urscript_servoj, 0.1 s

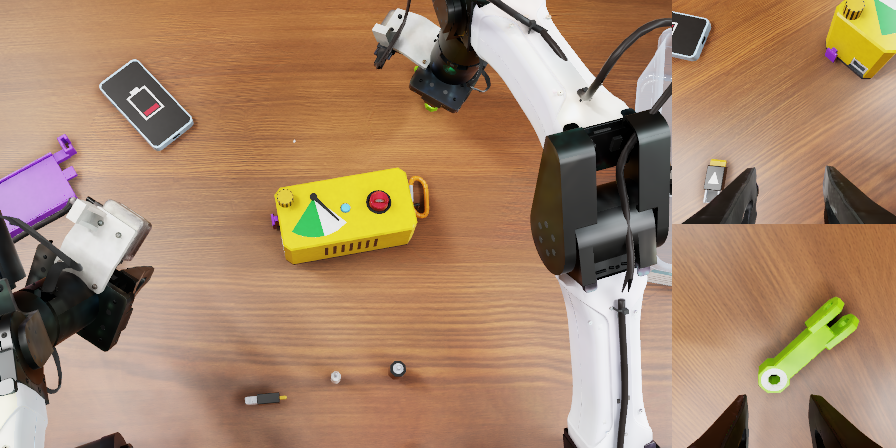R joints 15 138 118 -61 -1 -45, 481 -115 44, 13 6 -99, 85 -52 8, 29. L joints 18 50 37 -50 30 44, 223 234 152, 54 -35 -76, -54 -84 0, 30. Camera 19 35 906, 31 -2 -95, -1 -100 1
servoj([0.2690, 2.4103, 2.0536, -1.0696, -0.0177, -0.7823]) # right
rq_move(178) # right
servoj([0.3133, 0.8654, 0.6514, -0.8674, 0.5299, 0.7665]) # left
rq_move(174) # left

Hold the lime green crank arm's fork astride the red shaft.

servoj([0.2613, 2.4215, 2.0180, -1.0277, -0.0399, -0.7870]) # right
rq_move(177) # right
rq_move(175) # left
